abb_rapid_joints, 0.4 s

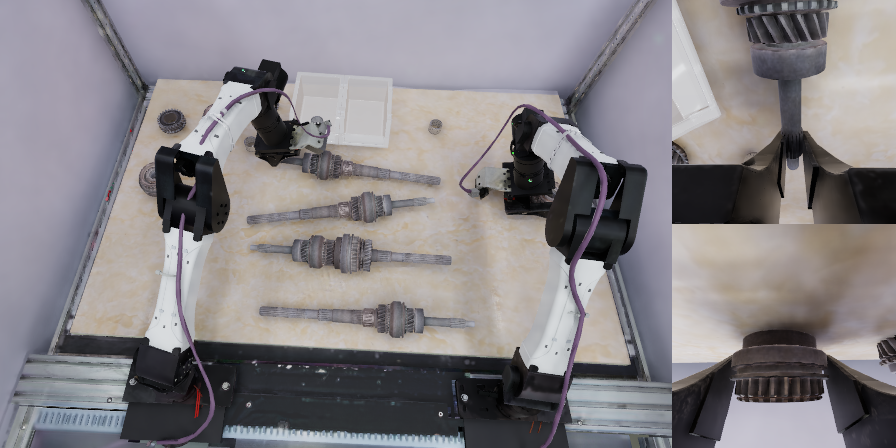R joints -6 131 101 -58 22 -91, 430 -444 23, -3 -36 -93, 100 -9 0, 84. L joints -14 147 138 -75 14 81, 503 179 42, 5 -27 -96, -99 9 -7, 17. Camera -81 16 840, 46 2 -89, 4 -100 0
T_ROB_R: MoveAbsJ [-5.8,131.1,100.5,-58.4,22.1,-90.8], vmax, fine, tool0;
T_ROB_R: g_MoveTo 83.6;
T_ROB_L: MoveAbsJ [-13.7,146.6,138.2,-74.5,14.0,80.9], vmax, fine, tool0;
T_ROB_L: g_MoveTo 17.1;

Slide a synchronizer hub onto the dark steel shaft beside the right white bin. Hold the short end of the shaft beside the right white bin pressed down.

T_ROB_R: MoveAbsJ [-5.8,128.5,107.0,-69.8,21.0,-90.9], vmax, fine, tool0;
T_ROB_R: g_MoveTo 64.7;
T_ROB_L: MoveAbsJ [-10.8,143.9,130.1,-68.4,21.7,83.3], vmax, fine, tool0;
T_ROB_L: g_MoveTo 0.0;
